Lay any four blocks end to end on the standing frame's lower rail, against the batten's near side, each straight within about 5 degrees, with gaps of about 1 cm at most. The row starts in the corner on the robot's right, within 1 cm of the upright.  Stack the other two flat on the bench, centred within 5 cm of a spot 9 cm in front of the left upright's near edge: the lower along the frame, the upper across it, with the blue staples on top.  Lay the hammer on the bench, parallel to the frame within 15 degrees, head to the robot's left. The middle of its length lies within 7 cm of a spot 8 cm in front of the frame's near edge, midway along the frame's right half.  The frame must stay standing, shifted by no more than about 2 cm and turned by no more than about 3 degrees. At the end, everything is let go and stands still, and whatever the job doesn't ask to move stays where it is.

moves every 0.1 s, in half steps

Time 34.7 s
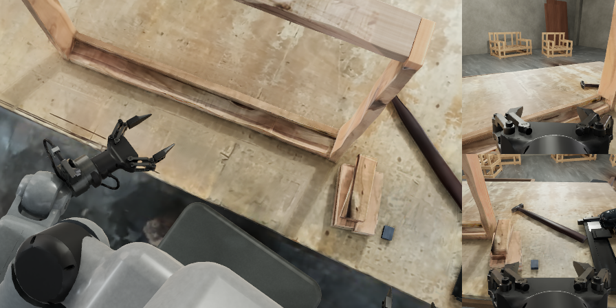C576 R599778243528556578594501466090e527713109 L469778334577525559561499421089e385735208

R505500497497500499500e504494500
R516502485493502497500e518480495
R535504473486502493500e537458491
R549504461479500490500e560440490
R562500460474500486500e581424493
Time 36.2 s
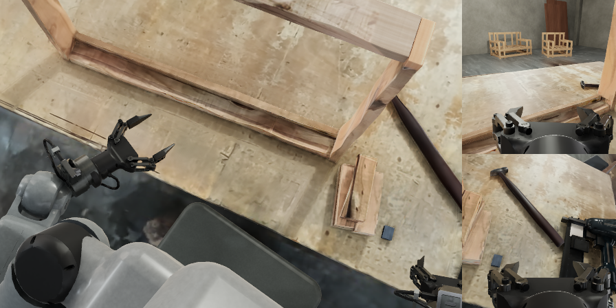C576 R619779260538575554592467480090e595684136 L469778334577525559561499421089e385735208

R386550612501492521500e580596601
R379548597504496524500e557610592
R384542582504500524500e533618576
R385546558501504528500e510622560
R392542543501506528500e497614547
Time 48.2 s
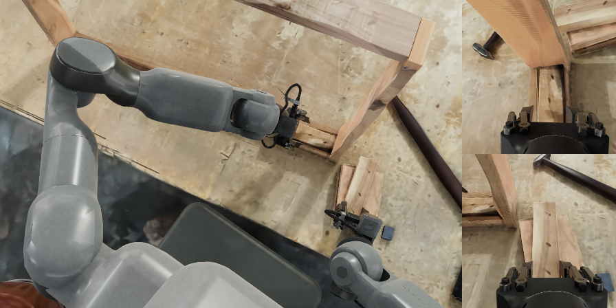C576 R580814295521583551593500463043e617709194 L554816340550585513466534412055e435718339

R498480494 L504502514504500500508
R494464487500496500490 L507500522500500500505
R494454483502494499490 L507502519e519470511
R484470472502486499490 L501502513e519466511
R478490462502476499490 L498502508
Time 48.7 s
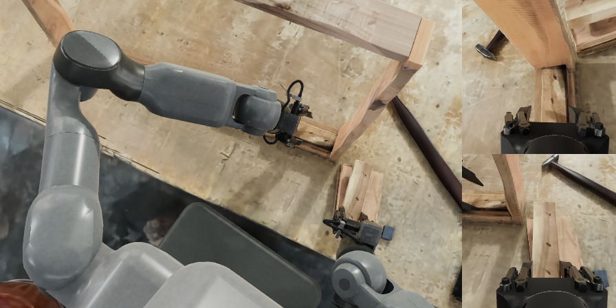C576 R576808290516583553596500472043e617705187 L555816342551585513465534413063e437713340

R459504462500464500490e495492444 L497490502
R448504472500458500490 L494478499
R432504498500454500490 L483462485497504502500e492450510
R425502520500450500490 L472456471494508502500e484436513
R419494545502448499490 L447466458487522506500
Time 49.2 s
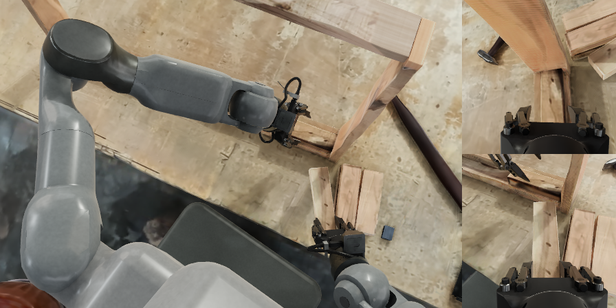C576 R559810288493584554599501513043e617704185 L551808338551586508460532414063e434705342

R418494553502448499490 L423484443480534510500
R413492561502446499490 L407482441479540516500
R413492561502446499490 L399474432477542520500
R424492556503454498490 L409468437479538519500
R434494550503460498490 L419470445480534517500
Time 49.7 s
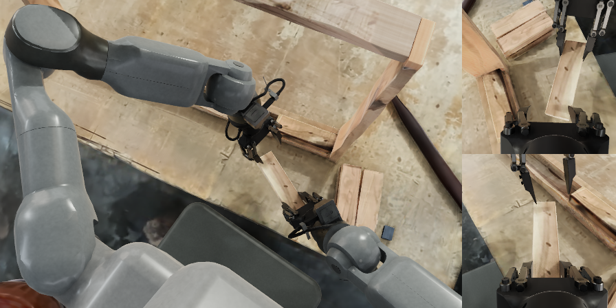C576 R538810299470584546584501554043e617703204 L529802321535590475429508430063e425693341

R452496533502472499490e491472578 L445478459487524513500
R471494526502482499490e492466562 L466486477494514509500
R488494515501490497490 L482494488498506504500
R497494509 L493500497
R499496503 L497502499
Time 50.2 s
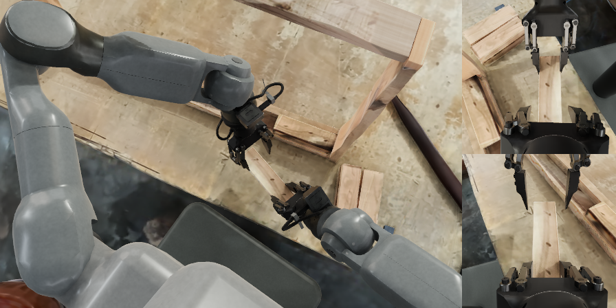C576 R532809303465584542578500563043e616699215 L523799317527591469422502437063e424689341

R501496502
R500496504
R500496504
R499496503
R499496503
hold
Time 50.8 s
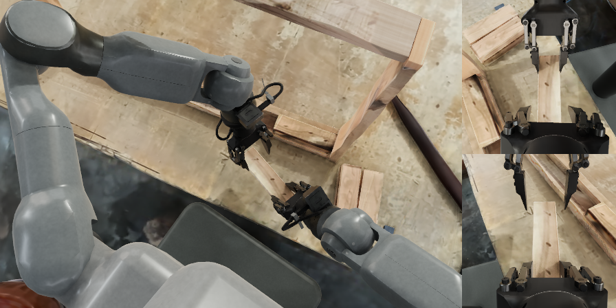C576 R532809303465584543578500563043e616699215 L522799317527591468422501437063e425689341

hold
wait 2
L508512490
L516524480
L520538468497502499500
Re499480513 L526546467
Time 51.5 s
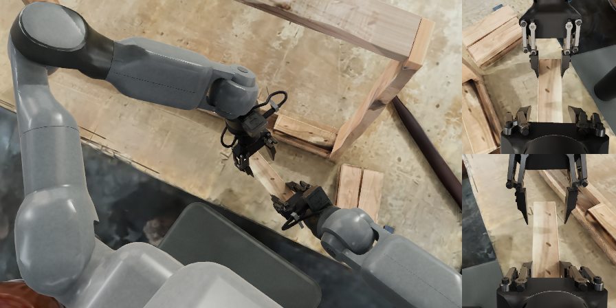C576 R532809303465584543578500563043e616698215 L525803314528591468422502437063e428691342

Re496476517 L520542473
L512532482
L506518494498500501460
L501508497498500501460
L500502500500500500460
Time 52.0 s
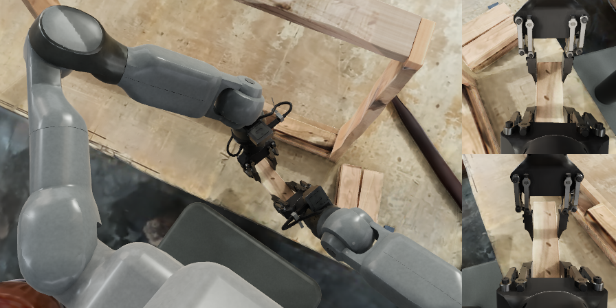C576 R532809303466584543578499563043e616696217 L528810310527590467422501438043e433696343

Re498484511 L502500499500500500460
Re498486508 L502500499500500500460
L500500500500500500460
R500500500501500502527
R500500500501500502527
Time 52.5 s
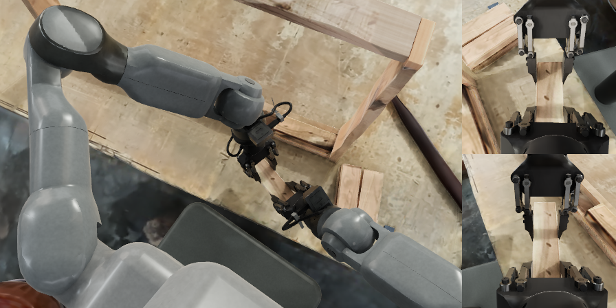C576 R532809303465583543577500563052e615695218 L528810310527590467422501437043e433696343

R500502500500500500524
R503504498499500498508
hold
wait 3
R506486494
R510472489
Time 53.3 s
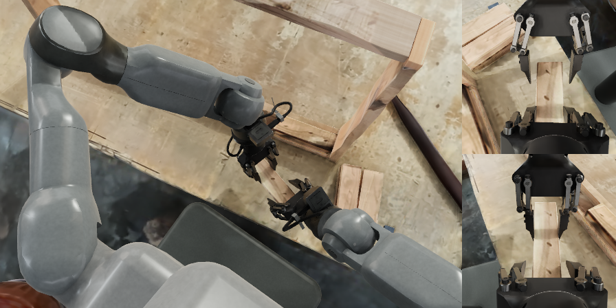C576 R532808303465584543577500563068e615694217 L528810310528590467422501437043e433696343

R523458480500506500500 L495500510500496500490
R536454474500510500500 L491500523501492502490
R553484471501524502500e511478440 L479500552501482502490
R564514470501534502500e508500442 L470498574500474500490
R579534449497548499500 L458498601502468499490e428508485
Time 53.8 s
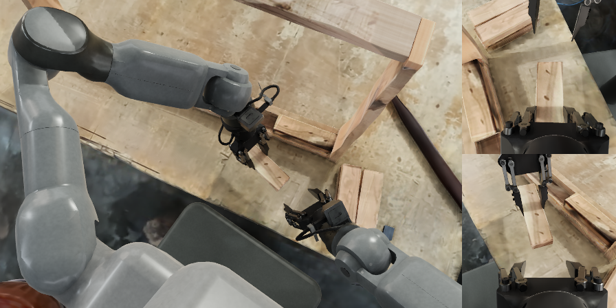C576 R545804297475583550588499547068e618690203 L523810321531591471431501427043e425695341

R589534438498558501500 L455498610502466499490e429510482
R587524420497562502500 L452500614500464500490
R588514415497564502500 L453500611500462500490
R577502420499558503500 L456500602500466500490
R572500423499554503500e484518401 L462500592500472500490
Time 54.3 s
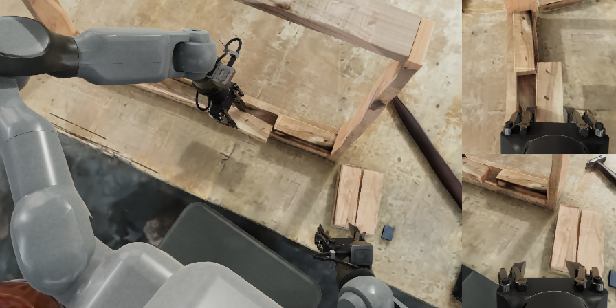C576 R568807281503583556600499496068e617695181 L512810348538591482456501410043e412696337

R550500444499538503500 L475498564500480500490
R529500464499524503500 L484498541500486500490e484510494
R514500484500512500500 L494500516e490510495
R503500493 L496500505
hold
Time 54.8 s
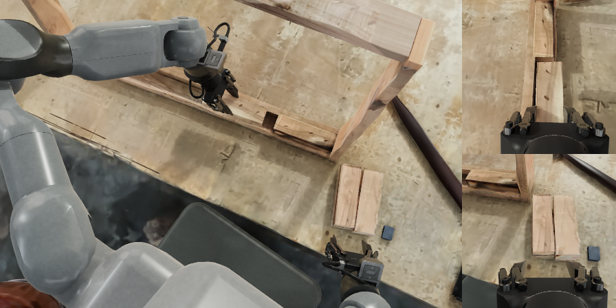C576 R574807274511583554598500481068e616697173 L509810356539591486463501407043e410698336

hold
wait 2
R500510504 L509512496
R503522508 L520524494
R505546511 L528536489
R504562514 L531540489499502498490
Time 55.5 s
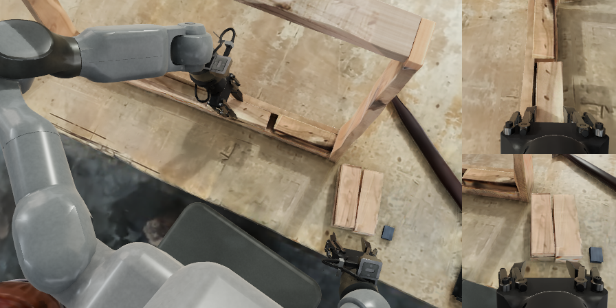C576 R575812276511583555598500480068e616699177 L513815354539591485463501407043e413700337

R505558518 L523536492
R502546525 L515528497
R503522538 L507514500500500500514
R506508546 L506506498500500500506
R508500552 L504500500500500500505
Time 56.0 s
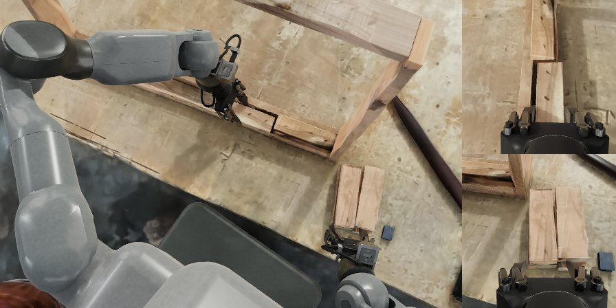C576 R576820284511583554598500480068e618702188 L515819353539591485462501407049e416702338

R509498554 L503500501
R507496548e499510524 L501496502511500495500
R506496539e499510517 L503490501522500490500
R498500518500500500460 L500486493530500488500
R488502503500498500460 L500484488532502487500
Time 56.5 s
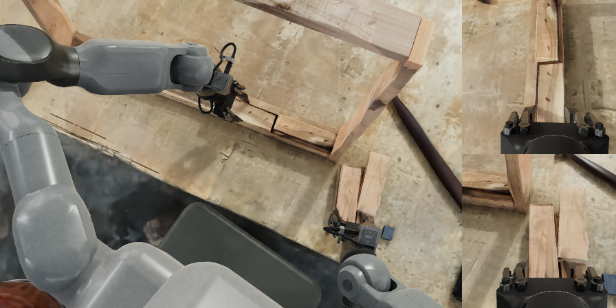C576 R577820292511583554598499481052e618704193 L516817355546589501464520409049e411702336

R489500498500498500460 L501488490530502488506
R494500499498500501460 L503494493527502490506
R498500501498500501460 L506500501513502494511
R498500501500500500460 L505502511502500499508
L507500522500498500505
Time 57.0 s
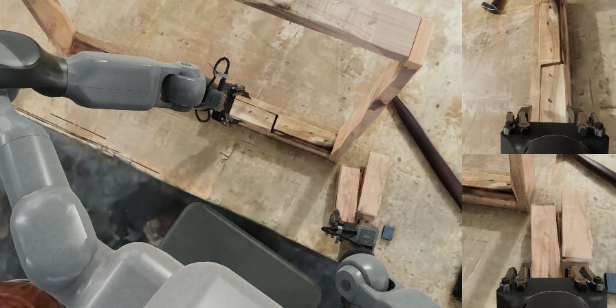C576 R576820292511583554598500481045e618704194 L517816356551585514465535413060e406702334

L509498518
R498484497 L507500510
R497468492 L503500505
R479456483500494500490 L501486502
R460452476502490499490 L498474497
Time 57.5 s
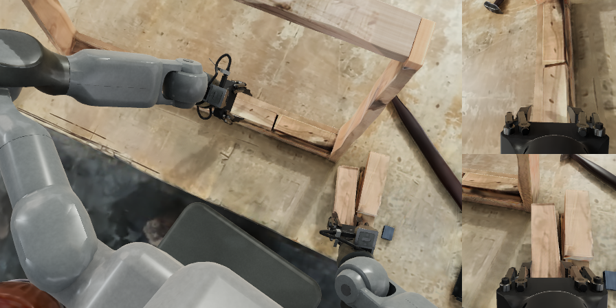C576 R573814289509584554599499484045e618702191 L517815358551585514465535413061e407702334

R419460467503478501490 L496460479498506501507
R390472462501468502490 L494454461494512502507
R375484490498456501490 L494464439489522505506
R375488528498448501490e500516567 L492478422484532508500
R388492577503440501490e496510598 L492478403478540514500e509496506
